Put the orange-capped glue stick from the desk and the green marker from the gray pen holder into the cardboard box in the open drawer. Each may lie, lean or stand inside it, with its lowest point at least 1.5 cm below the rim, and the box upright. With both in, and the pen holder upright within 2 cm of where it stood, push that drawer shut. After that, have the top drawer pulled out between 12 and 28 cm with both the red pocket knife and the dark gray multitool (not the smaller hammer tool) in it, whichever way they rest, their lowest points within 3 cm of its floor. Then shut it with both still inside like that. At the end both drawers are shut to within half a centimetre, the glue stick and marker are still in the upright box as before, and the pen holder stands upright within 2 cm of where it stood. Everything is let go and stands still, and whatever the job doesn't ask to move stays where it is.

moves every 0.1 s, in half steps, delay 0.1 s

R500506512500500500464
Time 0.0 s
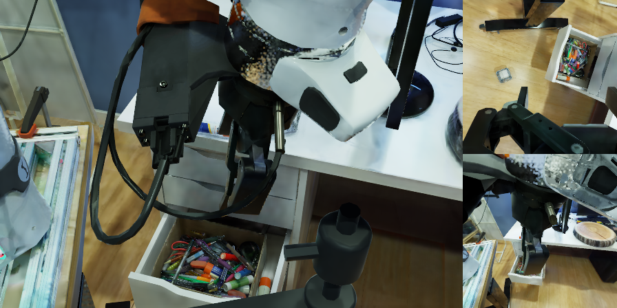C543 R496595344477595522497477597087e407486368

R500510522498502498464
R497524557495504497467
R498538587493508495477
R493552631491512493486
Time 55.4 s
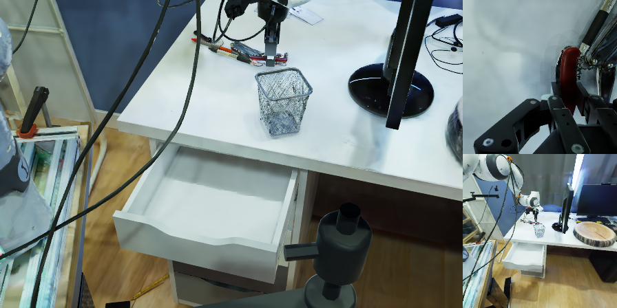C543 R521670517500600500512500599023e458541437

R403438380501478496490
R381460353503474493490
R368476337505470493490
R362478328505468491490
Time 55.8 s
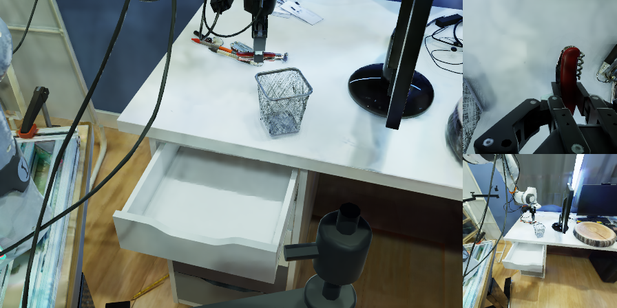C543 R511662504500600500502500600023e453524431

R364474328507468491490
R367468331507468491490
R372466336509470490490
R375464340509470490490
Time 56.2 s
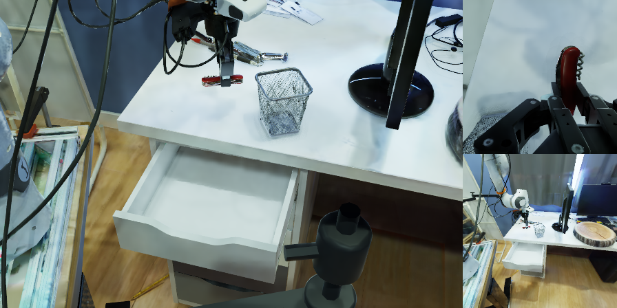C543 R489662478503600500483500599023e445508420

R379466343511468490490
R383468345511466492490
R397484342509456492490
R413502342507446495490
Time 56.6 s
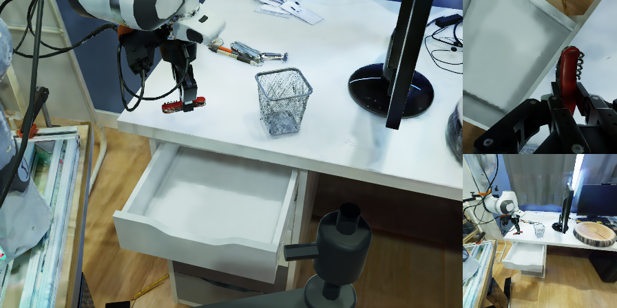C543 R472661457504600502468499595023e439500412

R452540358504430497490
R486572377502418500490
R537610415499412504490
R574642445495410505490
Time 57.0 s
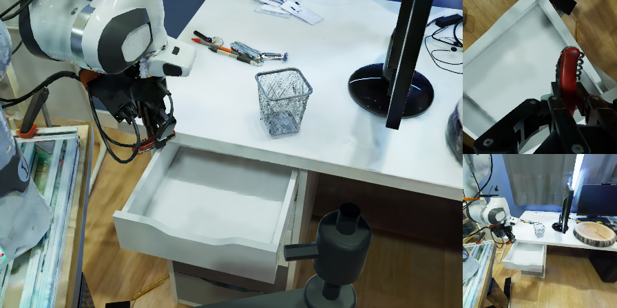C543 R461668433501600502432499573023e444502411

R587670476495422505490
R588690496498434500490
R565684512502456498490
R541672516503470495490
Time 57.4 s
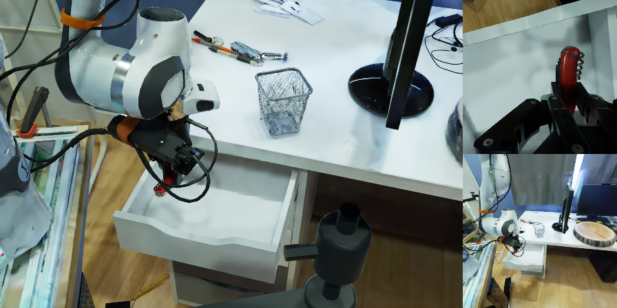C543 R469685428498600498412499548023e457516419

R527640516503482495490
R525608516505490493490e521622555
R527578516505494493490
R529558516505498493490
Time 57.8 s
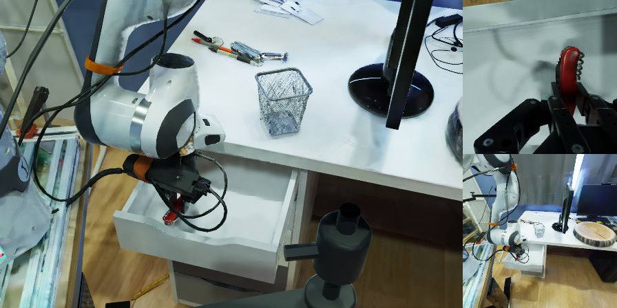C543 R470704428497600497408498539023e465537429

R527538516505500493490
R525524516507500493490
R523514515507500493518
R520508513505500493518
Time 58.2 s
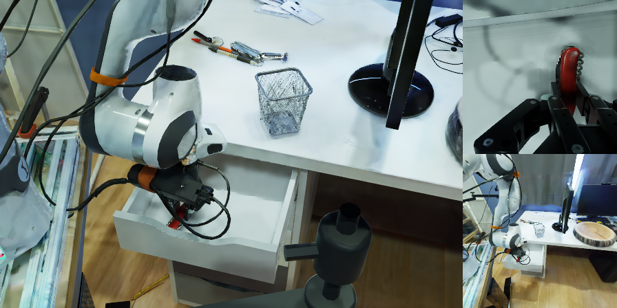C543 R471709429497600497408498538023e466542431

R518506511505502495518
R518506511505502495511
R515506508503500495500
R511508502
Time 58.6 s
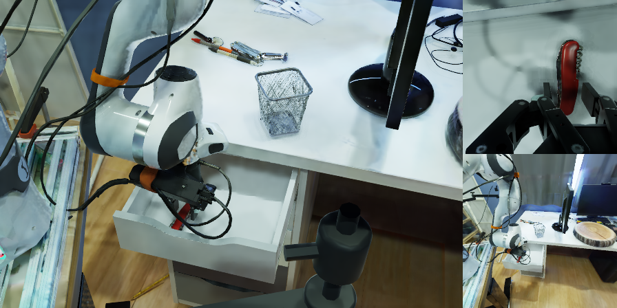C543 R473709430498600499408499538041e466543431

R506506499
R504504499
hold
R504498497
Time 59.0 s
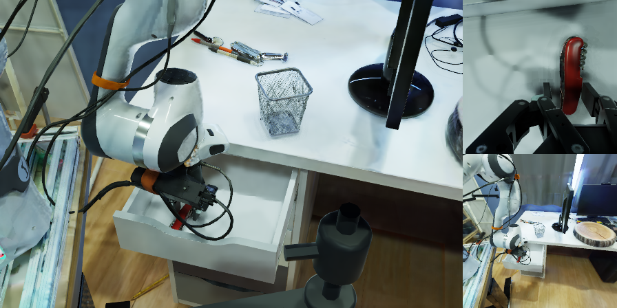C543 R473711430499600500408499538041e466544432

R502496498
hold
hold
hold
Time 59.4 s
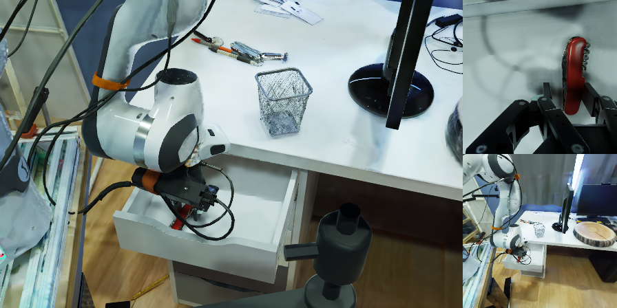C543 R474710430500600500407500538041e466544432

hold
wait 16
R500490500
R500478500
R500444500500504500500
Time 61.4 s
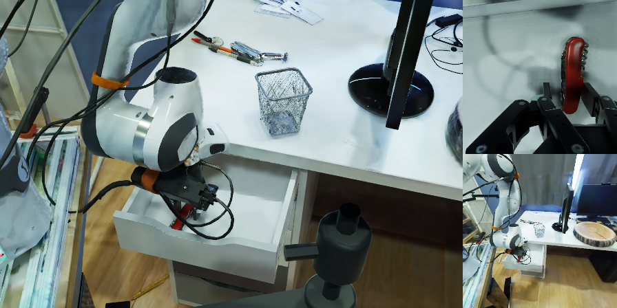C543 R474710430500600500408500538041e465543432

R500414500
R504370510500520500505
R507338515500534502505
R514316534501556504500
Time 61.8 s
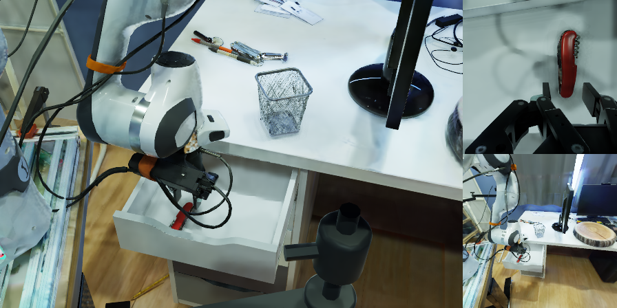C543 R474700432501600501410501543044e463533428

R518306548503572504500
R529310568503582504500
R536322581502588502500
R539348603500590502500
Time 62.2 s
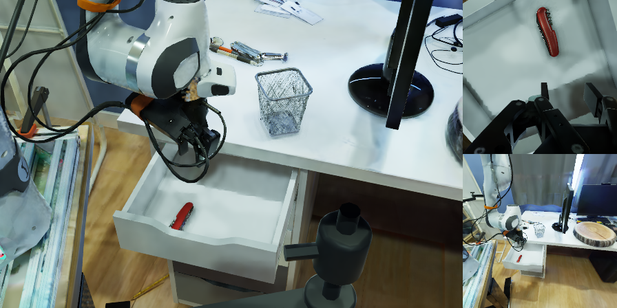C543 R478675441501600502430499571046e455509413

R540370621501590504500
R546404644501586504500
R553430662501584504500
R557460675499580504500
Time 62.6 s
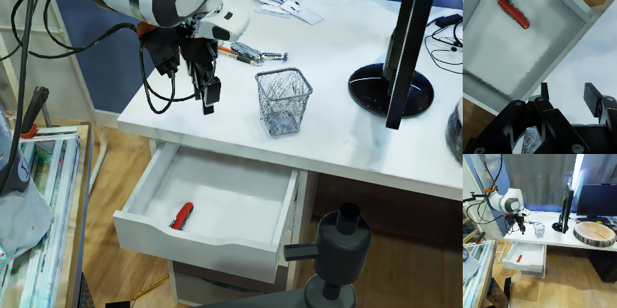C543 R486653460503600503473498596046e443498405

R558482683499576506500
R565502686497574507500
R569518687497572507500
R574528691495572507500
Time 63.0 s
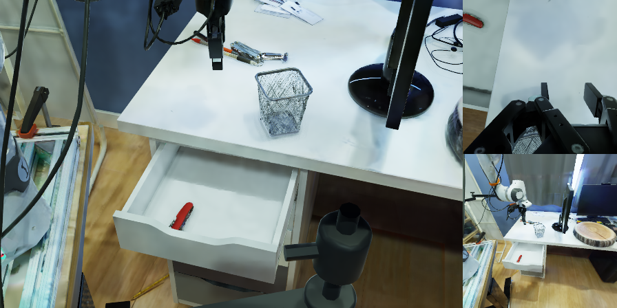C543 R492647482503600503506497600046e442501411

R574532693497570507500
R572534695497568507500
R570532695497568507500
R565534676497560507500
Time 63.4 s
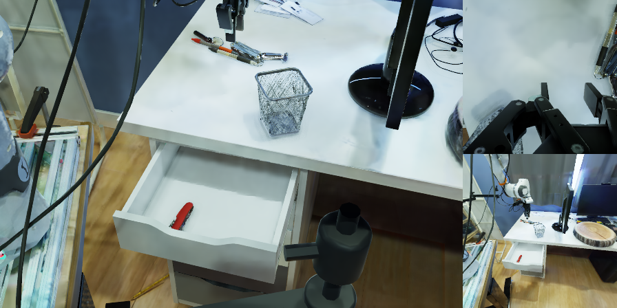C543 R500645507502600502540497592046e446512425

R559534661497552505500
R546536622497538505500
R536536593497526505500
R522536561499516504500
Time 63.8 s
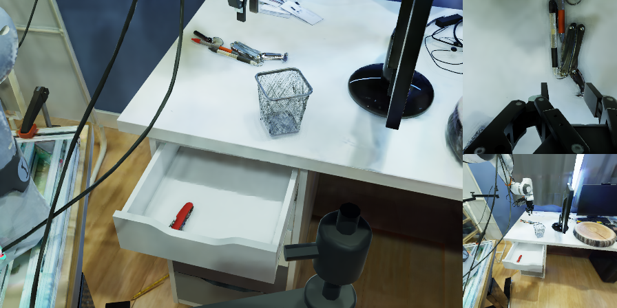C543 R507645527502600501561498579046e448526435

R512532539499510504500
R506528523499506504500
R501524516499504504500
R498522512
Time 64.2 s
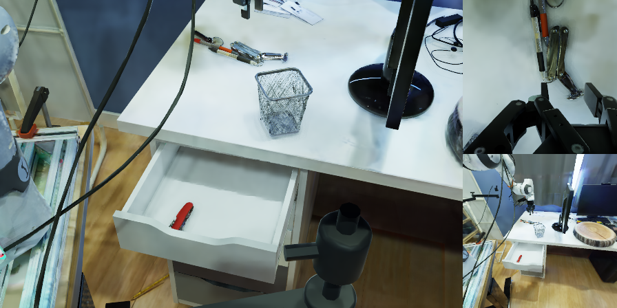C543 R510647531502600500565498576046e449532439

R498524511
R500522510
R501516508
R503508506
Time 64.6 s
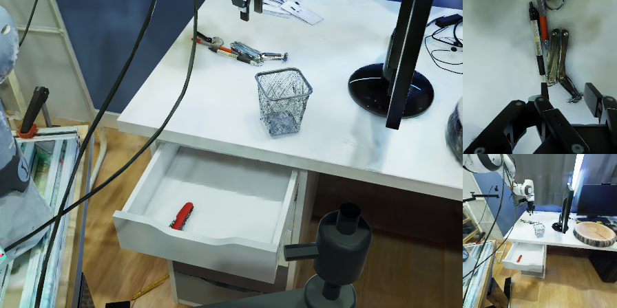C543 R509649532500600500566500575046e450535440

hold
R500494500
R500494498
R497496496
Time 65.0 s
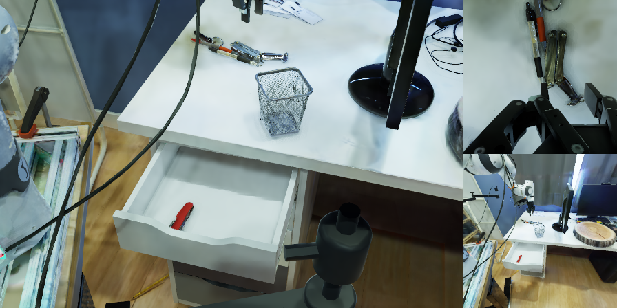C543 R510650533500600500566500575046e450537440

R497498496
R497498494
R497498494
R497498494
R497498494
R497498494
R491508497
R488518502
R479546509500502502500
R472572517500504500500
